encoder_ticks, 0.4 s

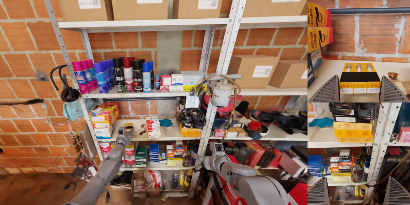R joints -96 -1 5 -136 2 -60 2, 360 -275 66, 77 -4 -64, -4 -100 1, 119. L joints 59 11 14 -64 -16 -3 9, 622 241 64, 97 2 -25, 3 -100 1, 84. Base. Camera -106 24 676, 89 0 -46, -1 -100 -2
955,2035,2110,497,2066,1364,2072,119,2719,2169,2208,1322,1862,2010,2149,84,0,0,2048

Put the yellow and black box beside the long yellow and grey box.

955,2035,2110,497,2066,1364,2072,119,2696,2174,2178,1468,1871,1901,2066,73,0,0,2048
